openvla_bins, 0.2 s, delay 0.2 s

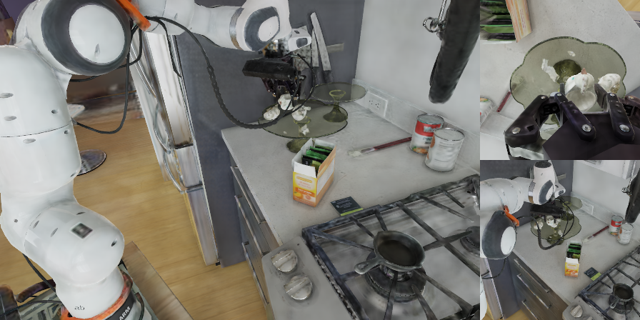R 148 -183 906, 25 68 69, -80 -26 54, 48. Camera 576, -10 -83 -55

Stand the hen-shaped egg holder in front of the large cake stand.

117 117 134 129 132 130 22
